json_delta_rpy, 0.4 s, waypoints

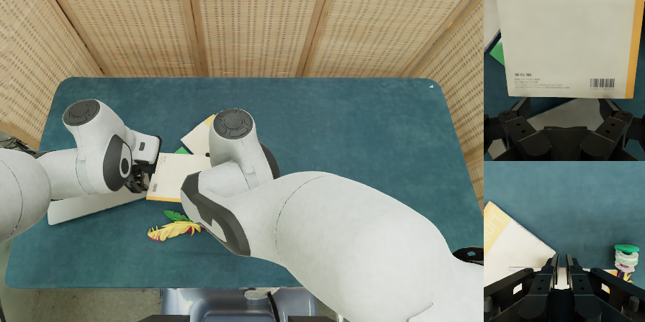R 456 37 95, 1 7 -100, -100 9 0, 10. L 483 267 70, -2 -9 -100, -100 9 1, 85. Camera 211 0 851, 37 0 -93, 1 -100 1

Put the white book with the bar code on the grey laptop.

{"right": {"position": {"x": 24.2, "y": 93.7, "z": -8.3}, "rotation": {"roll": 1.0, "pitch": 0.0, "yaw": 6.0}}, "left": {"position": {"x": -6.4, "y": 56.4, "z": 1.0}, "rotation": {"roll": -0.5, "pitch": -0.5, "yaw": 5.9}}}
